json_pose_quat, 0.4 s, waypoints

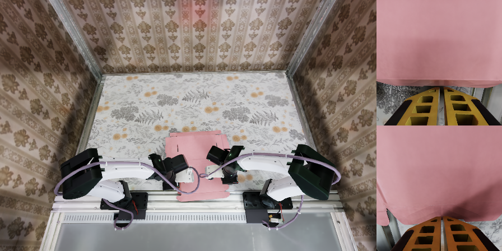R 99 -143 14, 0 0 -100, 100 3 0, 0. L 81 88 13, 4 -20 -98, -99 -10 -2, 0. Camera -169 0 946, 50 3 -86, 0 -100 -3
{"right": {"position": [0.099, -0.143, 0.014], "rotation": [0.003, -0.698, -0.716, 0.000], "gripper": 0.000}, "left": {"position": [0.081, 0.088, 0.013], "rotation": [0.063, 0.738, -0.666, 0.082], "gripper": 0.000}}

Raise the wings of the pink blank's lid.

{"right": {"position": [0.098, -0.142, 0.009], "rotation": [0.003, -0.697, -0.718, 0.001]}, "left": {"position": [0.082, 0.075, 0.013], "rotation": [0.125, 0.722, -0.666, 0.142]}}
